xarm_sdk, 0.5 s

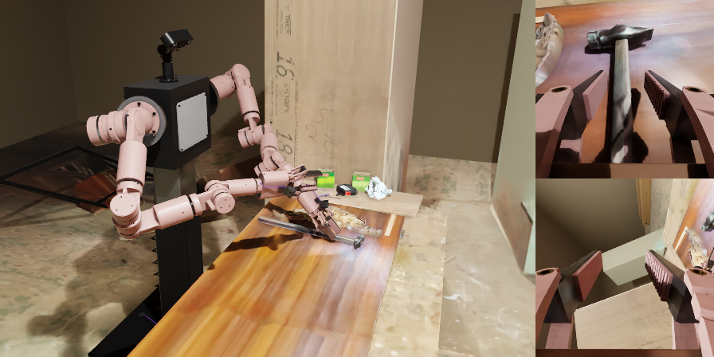R 544 -171 316, 72 69 -6, -30 23 -93, 49. L 575 3 63, 67 -8 -74, -12 -99 0, 43. Camera 930 -1680 888, -32 88 -34, 94 34 0
right.set_servo_cartesian([544.1, -171.0, 315.6, -94.0, 21.7, -47.6])
right.set_gripper_position(512)
left.set_servo_cartesian([574.7, 2.8, 62.7, -179.7, -42.6, -7.3])
left.set_gripper_position(448)

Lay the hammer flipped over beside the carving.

right.set_servo_cartesian([544.1, -170.9, 315.6, -94.0, 21.6, -47.5])
right.set_gripper_position(526)
left.set_servo_cartesian([574.7, 2.6, 73.9, -179.9, -42.5, -7.1])
left.set_gripper_position(466)
